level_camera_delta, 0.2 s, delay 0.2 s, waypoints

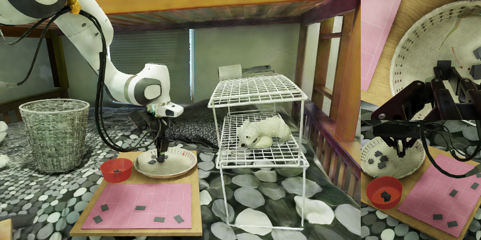R -91 404 858, -2 100 2, -39 -2 92, 18. Camera 488, -1 29 96, 100 4 0

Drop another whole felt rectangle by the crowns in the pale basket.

R510530610497501499482
